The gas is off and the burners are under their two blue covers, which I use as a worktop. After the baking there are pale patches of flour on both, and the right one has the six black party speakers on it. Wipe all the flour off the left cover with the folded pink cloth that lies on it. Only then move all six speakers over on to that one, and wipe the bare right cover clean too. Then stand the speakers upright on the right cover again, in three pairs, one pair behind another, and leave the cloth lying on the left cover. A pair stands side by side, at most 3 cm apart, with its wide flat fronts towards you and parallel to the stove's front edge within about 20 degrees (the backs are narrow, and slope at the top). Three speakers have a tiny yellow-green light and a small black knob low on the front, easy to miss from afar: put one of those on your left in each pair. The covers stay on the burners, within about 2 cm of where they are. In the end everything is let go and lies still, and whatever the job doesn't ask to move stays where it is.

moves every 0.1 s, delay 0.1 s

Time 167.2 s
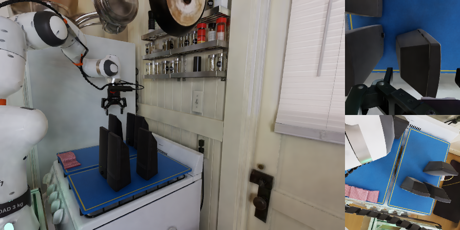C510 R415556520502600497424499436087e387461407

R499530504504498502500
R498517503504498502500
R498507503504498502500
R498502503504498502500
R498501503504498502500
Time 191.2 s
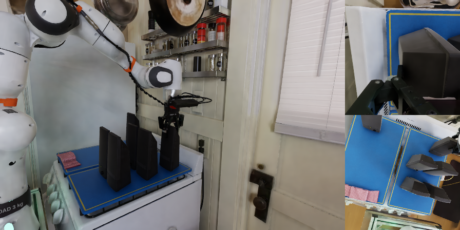C510 R502564458500600500423500436059e409458393

hold
hold
hold
hold
R498500498500500500528
R497500497500500500528
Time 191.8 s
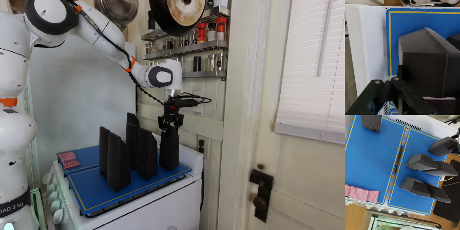C510 R502564459500600500423500436059e409458393

R495500495500500500528
R493501494500500499521
R493499495499500499513
R493497497
R487479509
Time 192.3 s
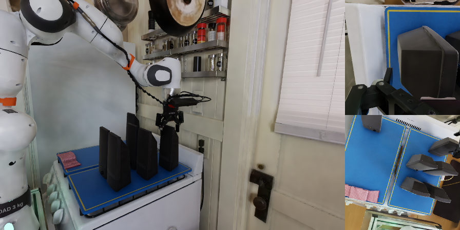C510 R500561458499600503423501436087e408456390

R480461519497500499500
R466452534496500500500
R457449545495501500500
R451465553494501499500
R450483557493502499500
